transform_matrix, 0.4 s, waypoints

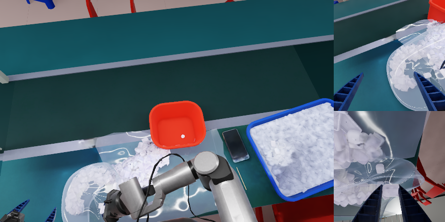R 216 218 85, -1 53 -85, -97 21 14, 29. L 251 418 207, 76 -31 -57, -40 -92 -4, 102. Camera 142 -36 1115, 42 -7 -90, -16 -99 0
right matrix: -0.256 -0.967 -0.009 0.216 -0.819 0.212 0.533 0.218 -0.514 0.144 -0.846 0.085; gripper: 0.029
left matrix: 0.510 -0.399 0.762 0.251 -0.261 -0.916 -0.305 0.418 0.820 -0.043 -0.571 0.207; gripper: 0.102

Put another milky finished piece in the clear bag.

right matrix: -0.258 -0.966 -0.003 0.216 -0.822 0.218 0.527 0.229 -0.508 0.138 -0.850 0.065; gripper: 0.000
